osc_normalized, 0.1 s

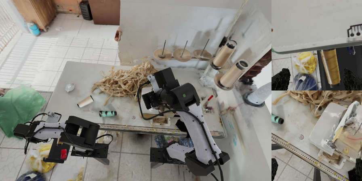R 209 -103 316, 43 25 -87, 50 -87 0, 94. L 95 450 77, 47 22 -85, -13 -94 -31, 68. Camera -138 -25 926, 53 1 -85, 7 -100 3

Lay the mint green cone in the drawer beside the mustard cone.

[0.000, 0.000, 0.000, 0.000, 0.000, 0.000, -1.00, 0.106, -0.102, 0.009, -0.053, 0.019, -0.200, -0.45]
